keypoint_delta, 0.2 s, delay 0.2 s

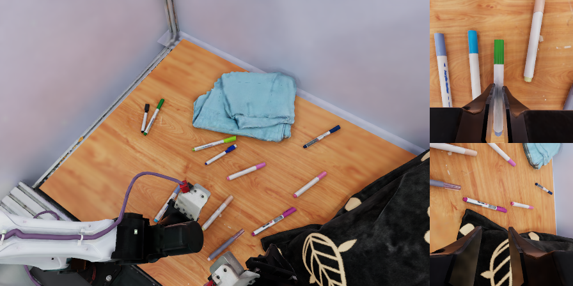R 100 609 38, -14 54 83, 54 -66 51, 33. L -75 735 125, 37 76 53, 81 1 -58, 11. Camera 772, -1 90 43, 100 1 0

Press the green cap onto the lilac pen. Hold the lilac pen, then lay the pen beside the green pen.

R500500500502497502498503498 L508522502493487524510487509
